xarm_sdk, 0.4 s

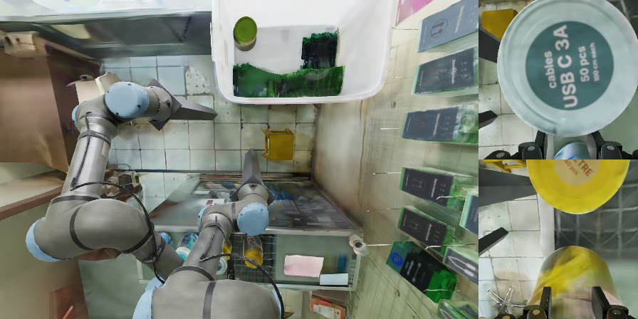R -318 -463 447, -4 21 -98, -74 -67 -11, 41. L -406 -360 438, 19 -10 -98, -74 -66 -7, 40. Camera 242 -41 1257, -18 -10 -98, 70 -71 -6
right.set_servo_cartesian([-318.3, -463.1, 447.0, -173.4, 10.3, -46.7])
right.set_gripper_position(394)
left.set_servo_cartesian([-406.0, -360.0, 437.8, -175.7, -11.7, -49.2])
left.set_gripper_position(387)

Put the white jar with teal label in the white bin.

right.set_servo_cartesian([-318.8, -459.5, 449.3, -173.3, 10.6, -46.7])
right.set_gripper_position(385)
left.set_servo_cartesian([-402.2, -363.5, 446.4, -176.2, -12.2, -48.8])
left.set_gripper_position(385)
